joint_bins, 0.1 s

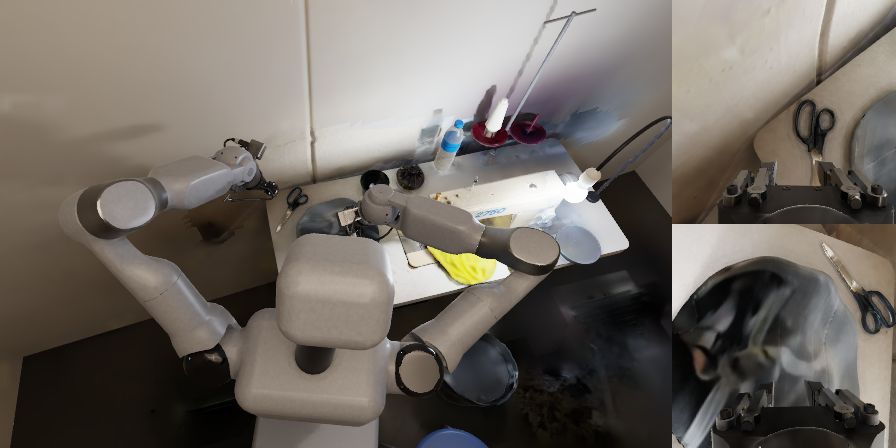R joints -135 -44 104 114 22 -35 -53, 461 -42 864, 28 28 -92, 83 41 38, 32. L joints 90 62 -46 -105 -147 32 -5, 535 200 919, 38 -14 -91, -34 -94 0, 40. Camera -149 -35 1943, 50 2 -87, 8 -100 3

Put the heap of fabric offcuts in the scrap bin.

130 126 123 127 131 129 133 90 128 128 128 128 128 128 128 116
